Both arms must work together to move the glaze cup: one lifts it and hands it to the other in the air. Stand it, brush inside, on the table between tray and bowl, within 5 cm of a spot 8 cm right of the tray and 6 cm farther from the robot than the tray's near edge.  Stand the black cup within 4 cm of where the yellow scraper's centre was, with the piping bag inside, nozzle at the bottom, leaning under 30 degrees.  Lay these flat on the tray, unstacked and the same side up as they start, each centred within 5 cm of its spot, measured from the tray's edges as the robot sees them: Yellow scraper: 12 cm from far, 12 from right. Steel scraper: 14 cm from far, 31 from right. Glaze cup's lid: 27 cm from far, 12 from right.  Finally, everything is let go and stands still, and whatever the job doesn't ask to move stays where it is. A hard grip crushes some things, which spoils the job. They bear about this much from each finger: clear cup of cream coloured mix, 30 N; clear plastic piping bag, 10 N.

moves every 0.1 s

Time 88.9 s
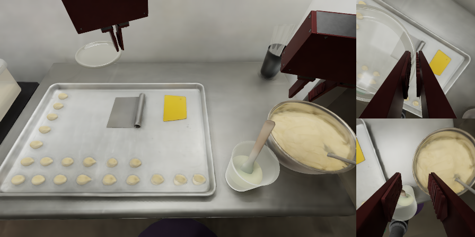C554 R566566315507597524596500474031e645488264 L463566356487597521586500551005e392509302 E500554

L558514463
L555521465500499501495
L555527465
L549537469500499500495
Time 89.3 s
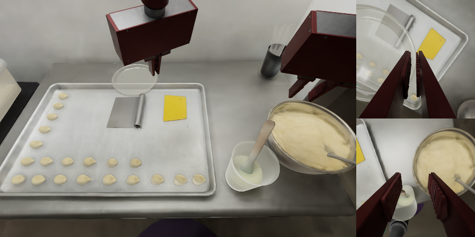C554 R566566315507597524596500474031e645488264 L484573343487597522585500553005e407508303 E500554

L545545471500498500496
L534554478e531512503
L526561483500499500495e526517505
L521563486
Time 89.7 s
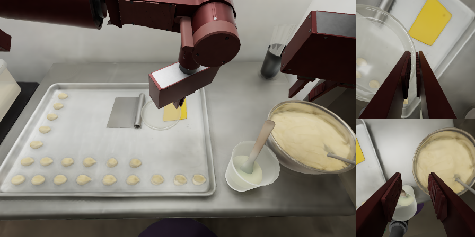C554 R566566315507597524596500474031e645488264 L500599332487597521583500555005e421515305 E500554

L519564487500499500496
L515556489
L513548490
L508536495500499501496
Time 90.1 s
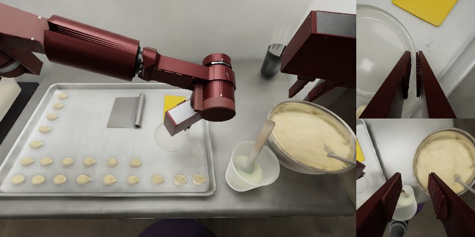C554 R566566315507597524596500474031e645488264 L506622328486597521583500556005e429524307 E500554

L504526497
L502518498
L500512500e499513504
L500506500e498510503
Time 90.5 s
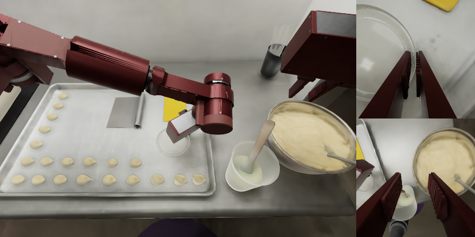C554 R566566315507597524596500474031e645488264 L507630327485597521583500556005e432529308 E500554

L501503499
hold
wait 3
L500499500500500500525
L500499500500500500525
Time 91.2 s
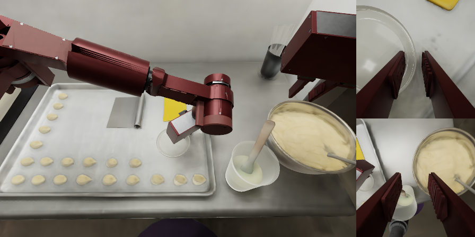C554 R566566315507597524596500474031e645488264 L507630327485597521583500556024e432530308 E500554

L500500500500500500511
hold
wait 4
L500493500
L500487500
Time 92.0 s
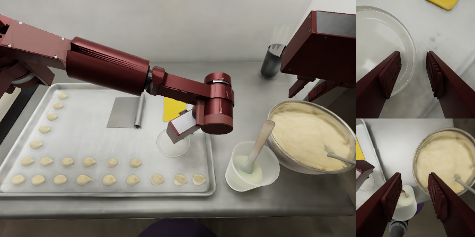C554 R566566315507597524596500474031e645488264 L507628327485597521582500557030e431529308 E500554

L498472501
L495459502
L485456506
L476460509
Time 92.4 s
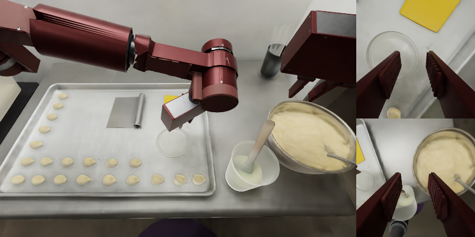C554 R566566315507597524596500474031e645488264 L503612329485597521582500557030e426522307 E500554

L478466508
L483473506
L490482504
L495489503
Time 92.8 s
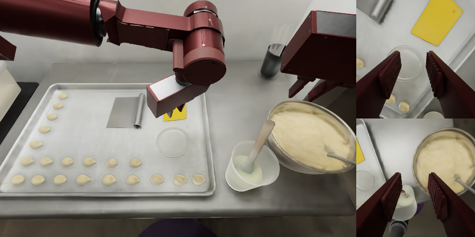C554 R566566315507597524596500474031e645488264 L497602331485597521582500557030e418517306 E500554

L497495501
L499498500
hold
hold
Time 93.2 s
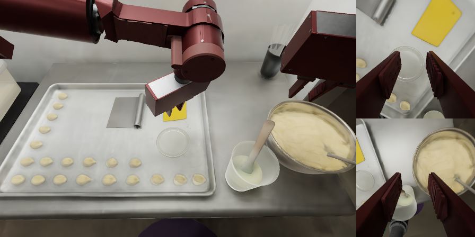C554 R566566315507597524596500474031e645488264 L496601332485597521582500557030e418517306 E500554

hold
hold
hold
hold
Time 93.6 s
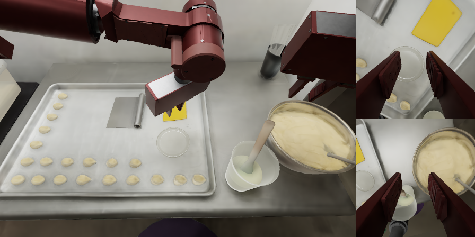C554 R566566315507597524596500474031e645488264 L496601332485597521582500557030e418517306 E500554

hold
hold
hold
hold
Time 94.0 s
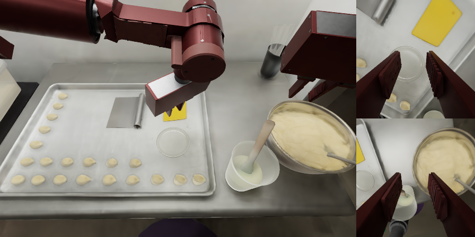C554 R566566315507597524596500474031e645488264 L496601331485597521582500557030e418517306 E500554

hold
hold
hold
hold
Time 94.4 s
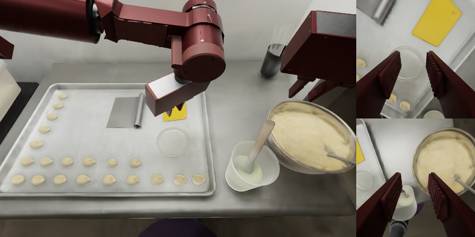C554 R566566315507597524596500474031e645488264 L496601331485597521582500557030e418517306 E500554

done
